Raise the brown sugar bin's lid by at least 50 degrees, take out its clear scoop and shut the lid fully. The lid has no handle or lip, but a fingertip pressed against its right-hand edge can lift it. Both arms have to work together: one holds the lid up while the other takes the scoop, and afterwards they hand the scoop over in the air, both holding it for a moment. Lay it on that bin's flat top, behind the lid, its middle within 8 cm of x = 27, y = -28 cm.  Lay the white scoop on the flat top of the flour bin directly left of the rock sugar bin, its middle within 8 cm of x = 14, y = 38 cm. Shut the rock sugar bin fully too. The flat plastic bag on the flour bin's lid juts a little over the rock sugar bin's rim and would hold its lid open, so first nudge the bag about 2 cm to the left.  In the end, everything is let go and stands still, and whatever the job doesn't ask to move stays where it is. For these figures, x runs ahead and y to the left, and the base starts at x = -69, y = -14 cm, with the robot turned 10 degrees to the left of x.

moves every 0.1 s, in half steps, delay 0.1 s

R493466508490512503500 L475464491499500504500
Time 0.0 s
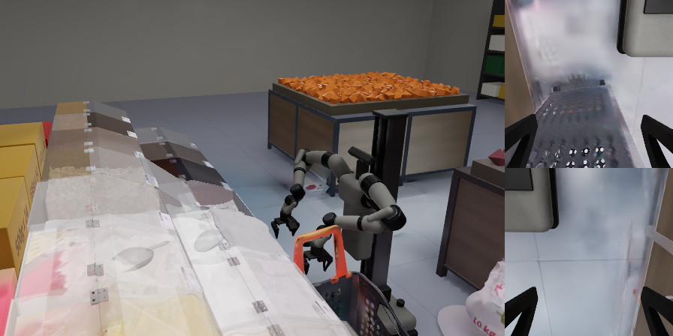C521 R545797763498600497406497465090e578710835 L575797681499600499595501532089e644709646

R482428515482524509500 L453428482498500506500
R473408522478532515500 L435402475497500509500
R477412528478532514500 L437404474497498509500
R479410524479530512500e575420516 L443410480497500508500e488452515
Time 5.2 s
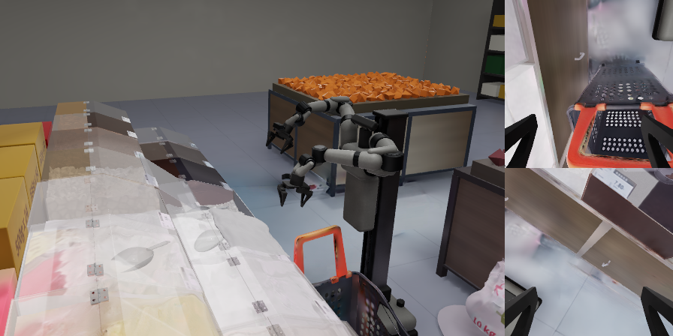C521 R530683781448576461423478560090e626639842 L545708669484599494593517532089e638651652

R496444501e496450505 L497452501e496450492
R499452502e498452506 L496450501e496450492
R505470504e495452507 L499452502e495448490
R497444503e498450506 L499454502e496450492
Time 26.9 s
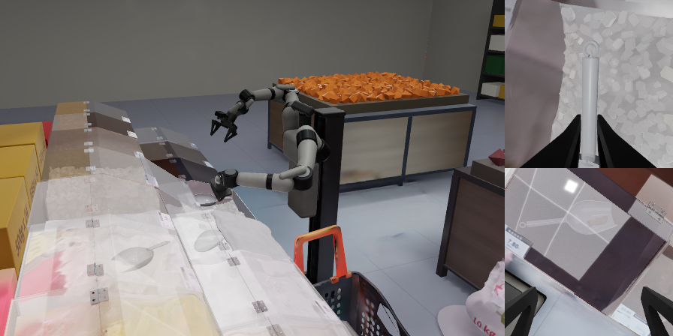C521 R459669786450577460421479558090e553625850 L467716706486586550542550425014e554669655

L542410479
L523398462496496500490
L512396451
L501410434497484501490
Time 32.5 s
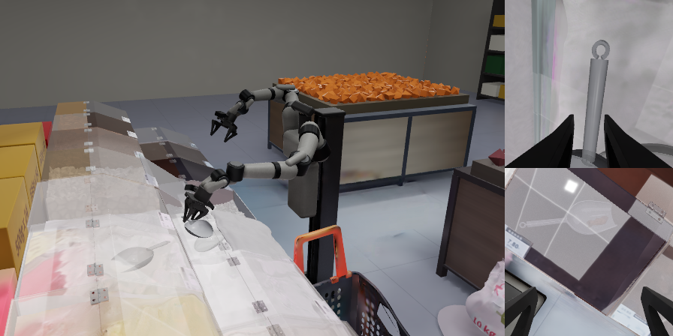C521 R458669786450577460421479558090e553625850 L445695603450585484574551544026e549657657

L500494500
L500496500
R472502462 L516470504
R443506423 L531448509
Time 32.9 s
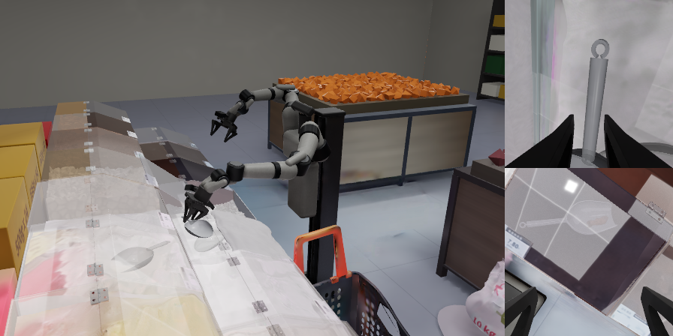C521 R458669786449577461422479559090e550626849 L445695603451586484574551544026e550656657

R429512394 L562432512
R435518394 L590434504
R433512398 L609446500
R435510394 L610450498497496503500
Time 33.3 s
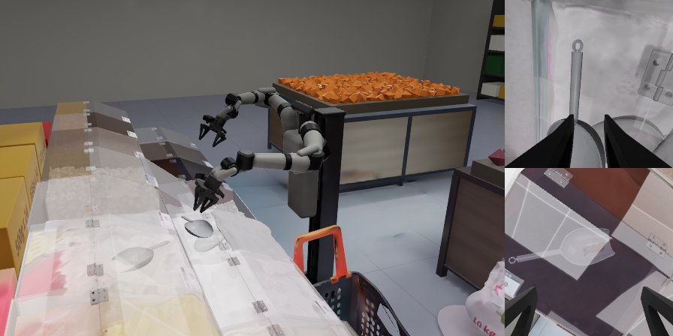C521 R444671769449577462422478559090e524630845 L457685609451586486575550543026e564649655

R437510395494494498500e397526434 L610452503495498502500
R441512397490492498500e418520433 L612454504494498504500
R443508406484488498500 L614462504489506507515
R445502407475486497500 L615470507484512509515
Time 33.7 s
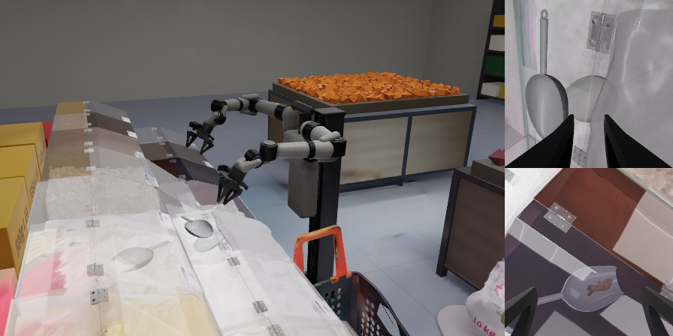C521 R430674751451576457420482558090e504637834 L478677611450585484575552541028e585638658

R453508420468484494491 L617480508479516509525
R461518432465484491491 L617482508475518510517
R466514442465484491490 L615482507474520512525
R464512448464484493500 L614482509474520512517
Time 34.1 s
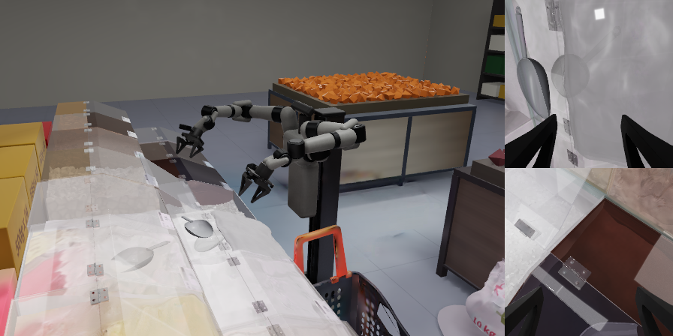C521 R421676736459566436414497551079e495644828 L500675614443580480577560522058e605628669

R468510443464482493493 L616484509474520512526
R467514445464482493500 L613484513474522514518
R467512447464482493493 L568486506484512509510
R469512446462482492495 L523488502496502505500
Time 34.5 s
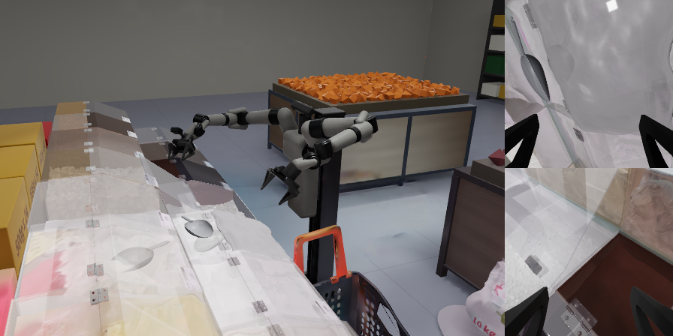C521 R414677725470548418409512540070e490654824 L522675616435572476574567500086e618624682

R470512444462484492492 L492490505
R472512444464482493495 L492492505
R484508464479488494500 L494492504
R497500484493496497500 L494492504
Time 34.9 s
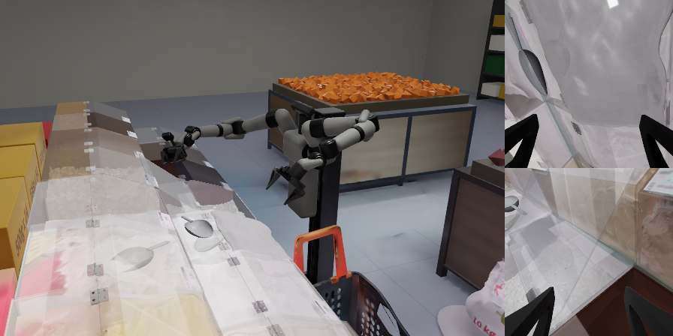C521 R408680715482528406407525525060e485664817 L524674615435571475574567500087e620624684

R504492495 L495492502
R501490498 L496492500
R499492502 L497494501
R499490502
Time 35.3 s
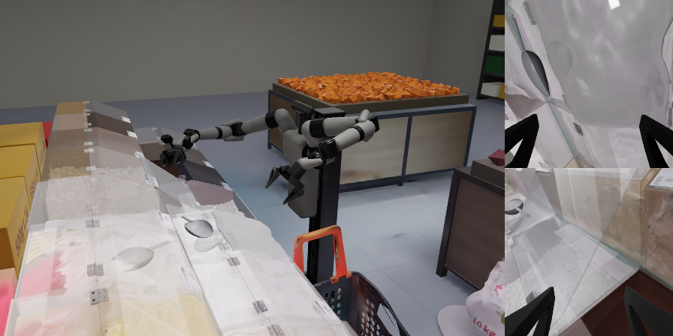C521 R408681714484527405406526524060e485665815 L524674616434571476573568500087e620624684

R499492502
R500492500
R500494500
R500496500
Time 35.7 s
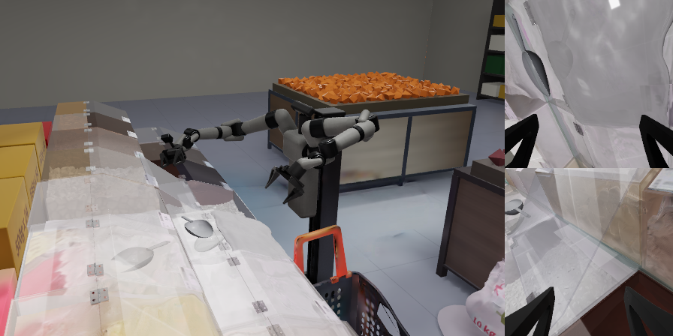C521 R408680714483527405406526524060e485665815 L524673616434571476573568500087e620624684

hold
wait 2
R502502477
R504504455
R508508439
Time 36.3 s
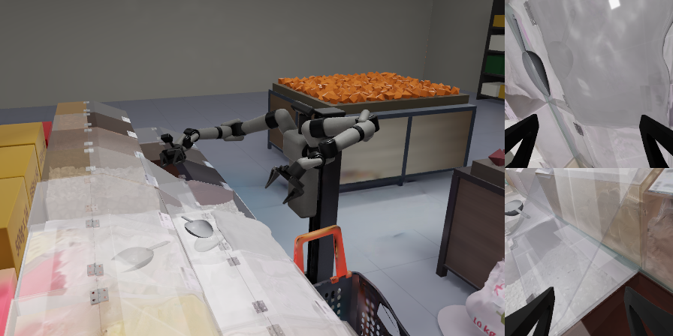C521 R408680712483526405406526524060e484666814 L523673616434571476573568499087e620624684

R511508436
R507510441
R507514441
R508512462
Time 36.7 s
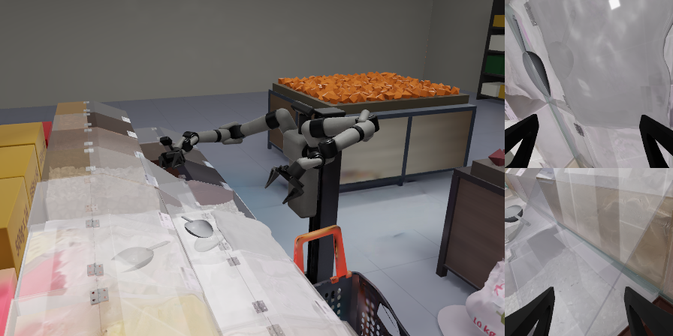C521 R409680701483525405406526524060e483667807 L523673616434571476573568499087e619624684

R506508483
R512490507504498512487
R524472516506494524487
R538460519507490533482
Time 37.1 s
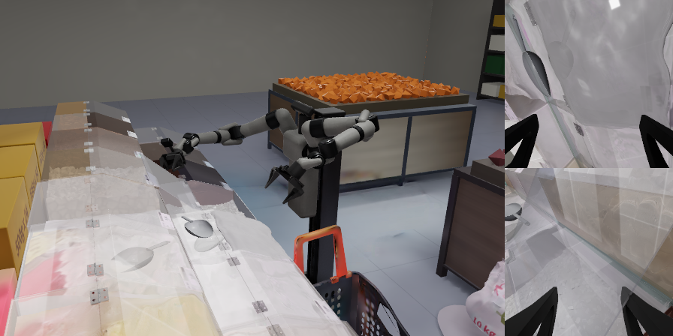C521 R410680699482526405405521524050e482667806 L523673616434571476573568499087e619624684

R542460520508490535490
R547466518507488537489
R547472516507488537500
R548480516508488535494
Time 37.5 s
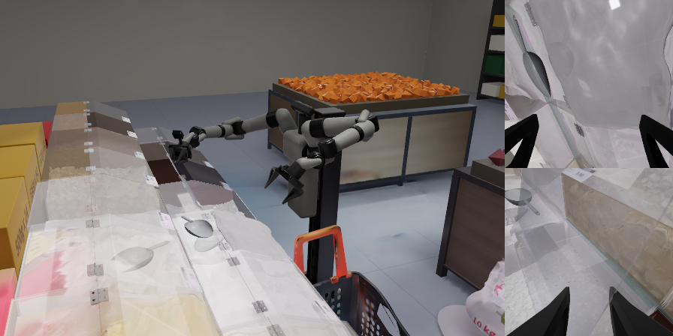C521 R418673704482526405402497518032e485663816 L523673616434571476573568499087e619624684

R548482514508486535500
R548486514508486535500
R550490515510484536500
R552494515510482536500
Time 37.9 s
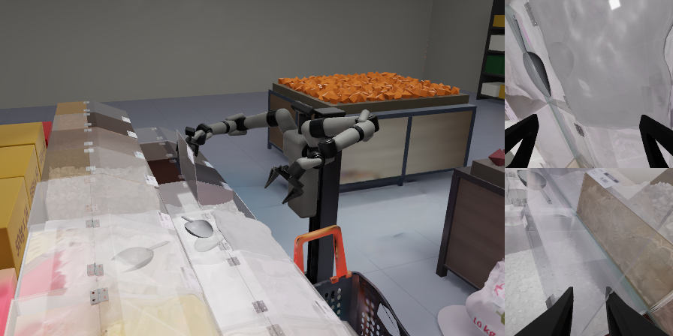C521 R426670708483528405404472509028e489659824 L523673616434571476573568499087e619624684

R552496515511482534500
R554500516511482532495
R552506520513482533495
R544514525513484533500
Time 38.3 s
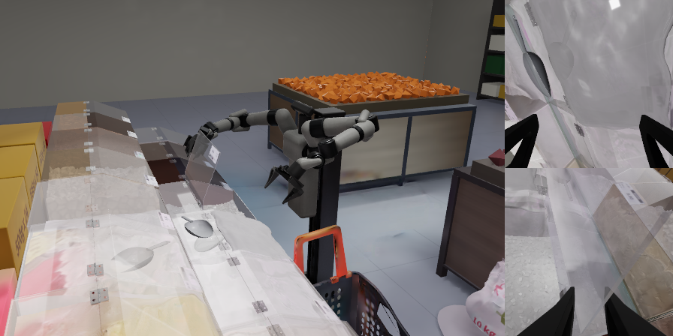C521 R437669710488530405414449495024e493655830 L523673616434571476573568499087e619624684

R540514524511484532500e521490529
R540518524511484534500e520494527
R543524522511484532500
R542528520510484531500
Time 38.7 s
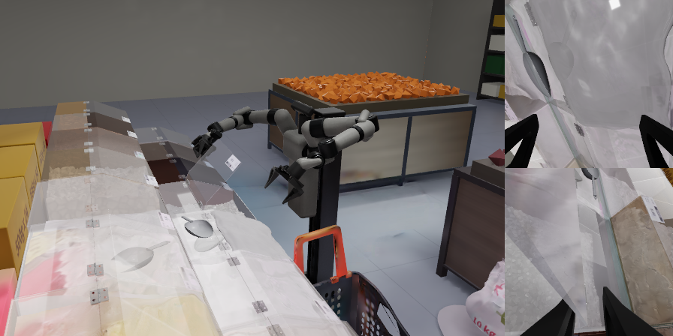C521 R446672714491536407429432480023e498653835 L523673616434571476573568499087e619624684

R540528517509484533500
R541536515508482531500
R543544516508482529500
R539548515508482531500
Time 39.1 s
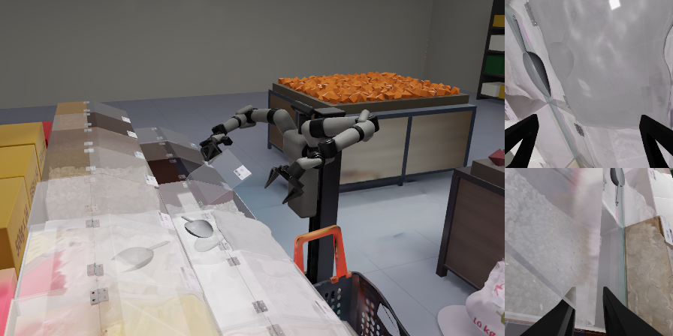C521 R454678718494541409450420467023e501652839 L523673616434571476573568499087e619624684

R539550510508480531500
R533556508506480530500
R530560505504478529500
R527562502505478527500
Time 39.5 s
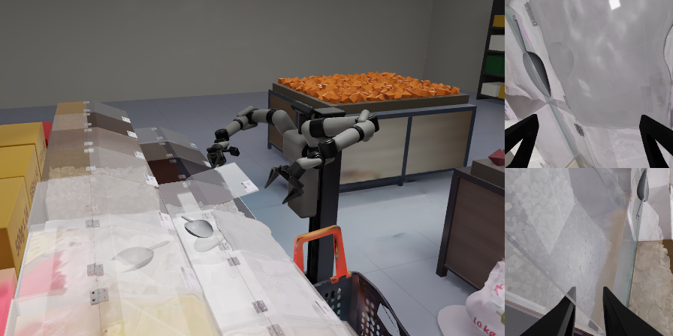C521 R460689720496545411475413457023e502654840 L523673616434571476573568499087e619624684

R523560500503480525500
R518548496503484520506
R517542494503488514506
R516536491503490510505
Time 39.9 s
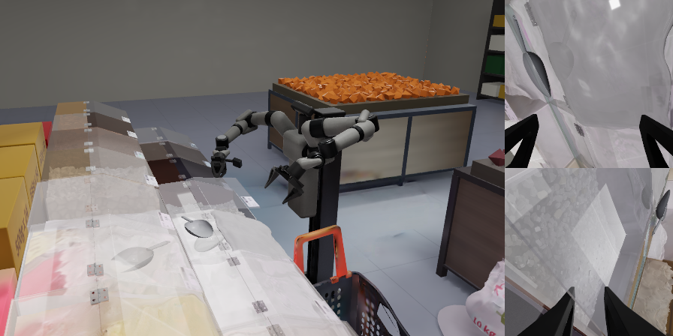C521 R463700722497549413496413451027e501658840 L523673616434571476573568499087e619624684

R518532492501490509500
R518520492499492504500
R517508494498494499500
R514508503500496496500
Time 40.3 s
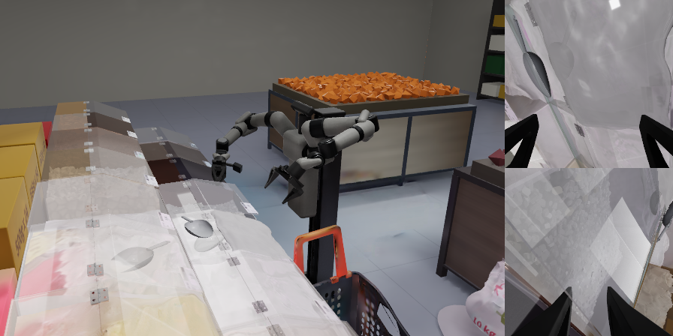C521 R463704721496550414503414450030e500660840 L523673616434571476573568499087e619624684

R510508514500496496500
R506508524
R498506527
R494506528
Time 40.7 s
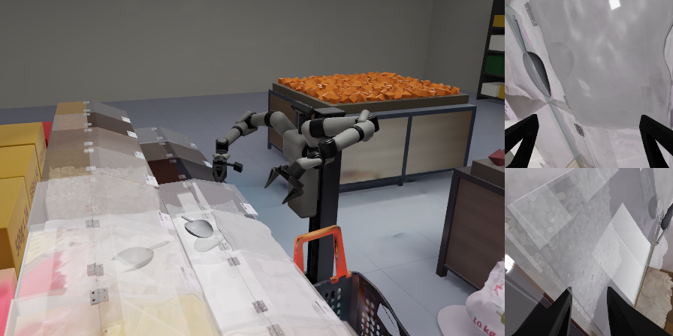C521 R464705724499550413504413450030e501660840 L523673616434571476573568499087e619624684

R489506528
R494502517
R495502507
hold
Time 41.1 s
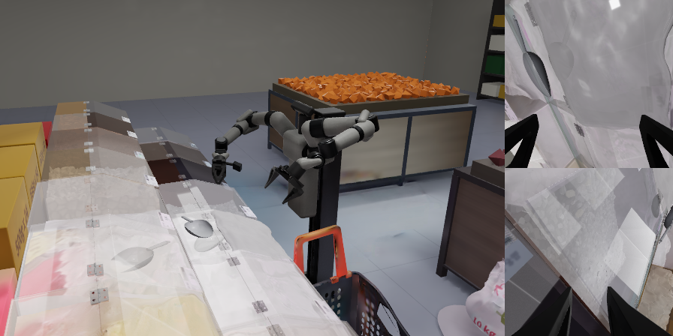C521 R463706728499550414503414450030e503658842 L523673616434571476573568499087e619624684

hold
hold
R497480542499500497512
R495460581499502497512
R482462594498520489514 L484506541501516503500
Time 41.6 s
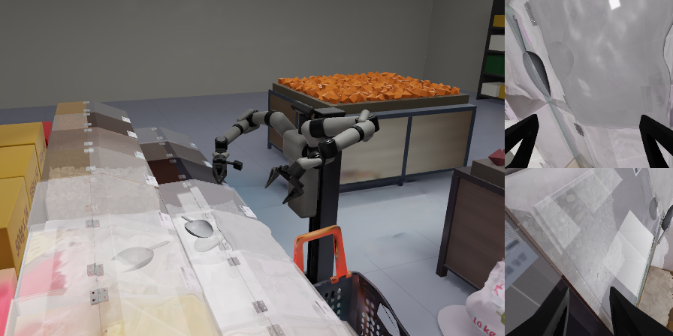C521 R464704732501550413502413450038e505656843 L523673616434571476573568499087e619624684

R477472577496534477508 L466512583502532505500
R484490558493540467509 L459518608502540505500
R485500550492542465505 L458518604502538507500
R483498545492542465507 L458516604502540507500
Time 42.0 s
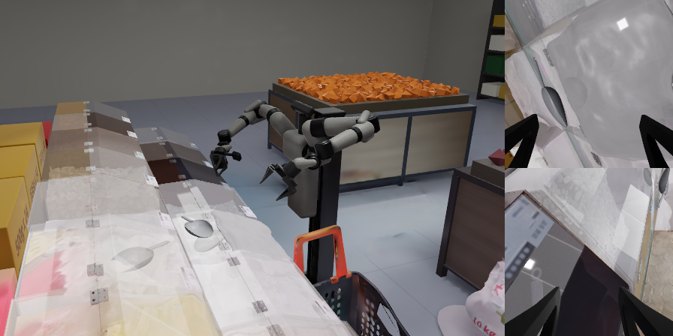C521 R460700746490547412477413456051e515645848 L517675631427568491569571486087e620624684

R484496543491542467505 L458518606502540505500
R484500543494542466507 L458516606503540508500
R484500543492544465500 L459518608503540508500
R483500545492542465506 L460520607502540505500
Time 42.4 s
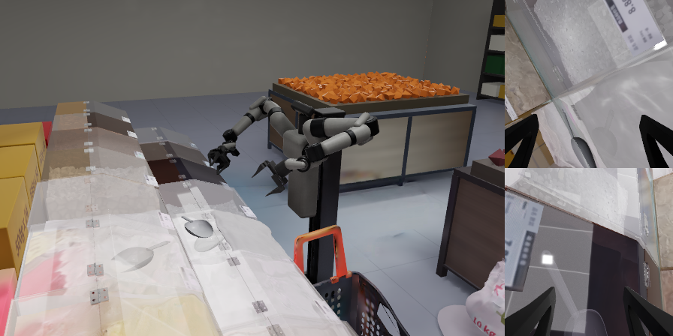C521 R456700754475545414445420474059e522639849 L509679652424564512558575470087e618626681

R487502546494542466500 L460518607502542505500
R485502546495542464507 L459518608504542506500
R488500543493542463505 L461520609504540506500
R489502547492542465507 L462522612504540506500
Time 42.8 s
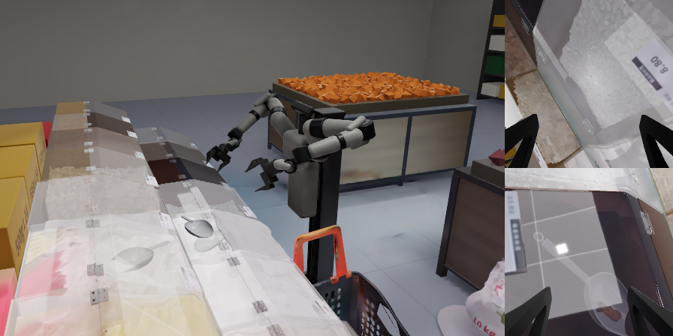C521 R452700763461548421423436499067e529635850 L501681673427559534544579457087e613628675

R494504549489542466505 L461524609502540505500
R502504563483542470506 L460522607502540505500
R509504572477542476500 L461520607504542506500
R509504583473546481506e560488499 L459518608503542508500
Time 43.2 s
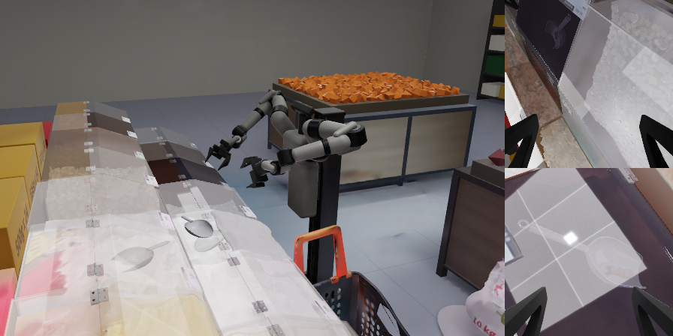C521 R452701774450550429415456528074e536631850 L493685694437556554527581449087e602632666

R511504583472546483505e560492499 L459520608503540508500
R506496581471544485506 L458522604503536508500
R503486576471544487500 L459524598502534505500
R513502586472546483506 L464530585501524503500
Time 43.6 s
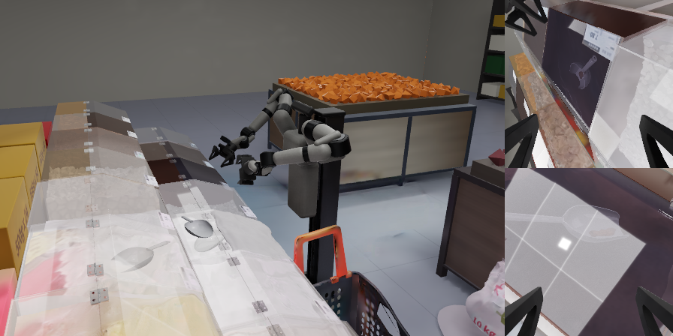C521 R454702789436544437424476561081e547629849 L485689715451551570508583446087e585639658

R514508587473546481500 L467536571499514502500
R511506583472546483506 L473540556500506500500
R511510579470546482500e540498496 L474542546
R499522542482528487500e506510507 L476544542
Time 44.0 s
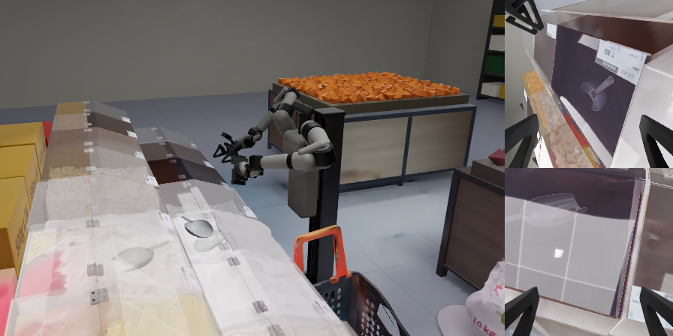C521 R456704806423542452447499585088e554627847 L479694728456549576501584446087e572647655

R482528502493512495500 L477546543
R476526474 L486530525
R481526471 L496516509
R483528483 L499506497
